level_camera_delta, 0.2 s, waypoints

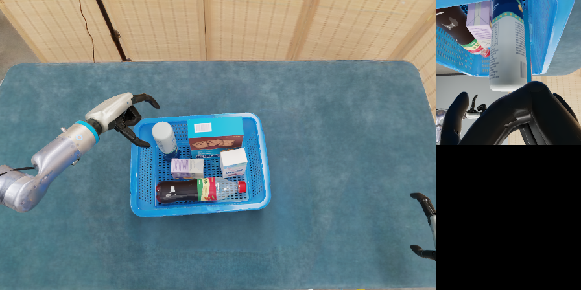R 421 655 96, -43 82 39, -7 -46 89, 102, tips -42 69 132, -47 155 128, -45 78 79, -57 79 65, -69 78 49. L -162 650 324, 85 51 -12, 14 0 99, 92, tips 20 72 136, 32 152 136, 36 77 86, 48 79 70, 62 79 57. Camera 842, 0 92 39, 100 0 0

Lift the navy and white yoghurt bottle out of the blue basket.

L502502500500500500497t500500500i500500500
